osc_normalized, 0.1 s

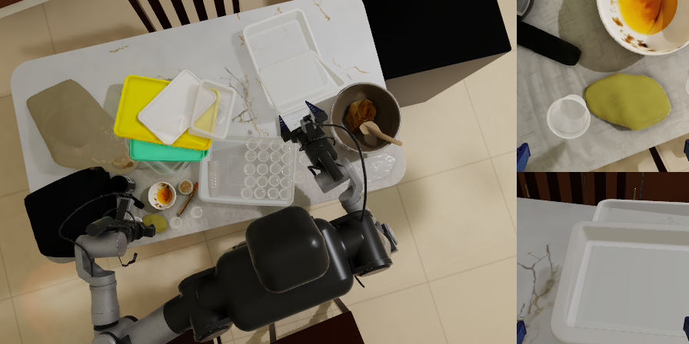R 436 -235 162, 95 12 -29, 13 -99 2, 103. L 268 417 126, 18 -12 -98, -50 -87 1, 103. Camera 185 -8 1410, 8 -3 -100, -36 -93 0

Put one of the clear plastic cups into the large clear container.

[0.000, 0.000, 0.000, 0.000, 0.000, 0.000, -1.00, 0.019, 0.079, -0.082, 0.014, -0.005, -0.042, -1.00]
